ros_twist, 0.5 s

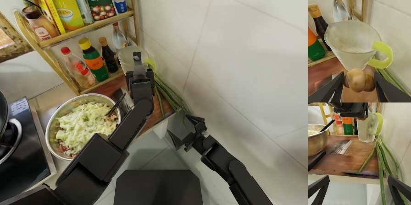R 418 -72 103, 75 63 -18, 64 -77 -1, 99. L 618 87 177, 88 14 -46, 16 -99 0, 51. Base. Camera 219 24 613, 50 0 -86, 0 -100 0

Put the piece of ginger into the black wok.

right_twist: {linear: {x: 0.000, y: 0.000, z: 0.000}, angular: {x: 0.00, y: 0.00, z: 0.00}}
right_gripper: {position: 0.099}
left_twist: {linear: {x: -0.123, y: 0.166, z: 0.130}, angular: {x: 0.05, y: -0.20, z: 0.08}}
left_gripper: {position: 0.010}
cmd_vel: {linear: {x: 0.000, y: 0.000}, angular: {z: -0.002}}
